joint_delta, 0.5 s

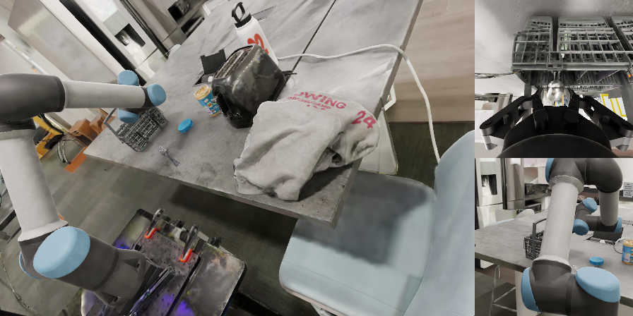R joints -161 -50 92 -162 -42 128, 587 540 140, 7 81 -58, -100 8 0, 51. Camera 134 -720 501, 39 70 -60, 47 -71 -52

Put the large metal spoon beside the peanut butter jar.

R502502498498499502499
